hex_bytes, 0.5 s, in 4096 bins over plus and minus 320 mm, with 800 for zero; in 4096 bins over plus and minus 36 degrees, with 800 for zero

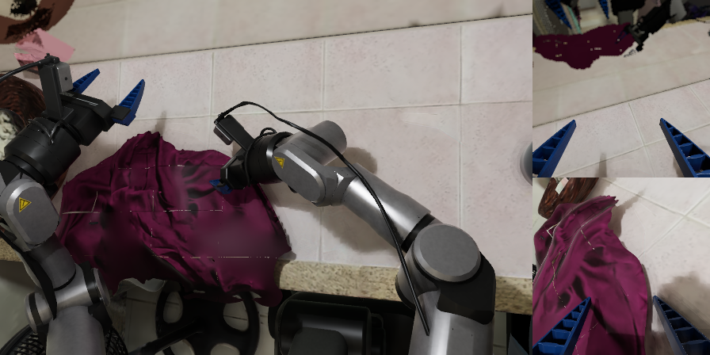R -393 832 96, -82 57 -1, 41 60 69, 76. L -517 626 246, 24 56 79, 96 2 -30, 101. Camera 866, -34 94 9, 94 34 0

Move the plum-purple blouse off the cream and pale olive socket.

8037FF7FE800800800CC9800800800800800800000
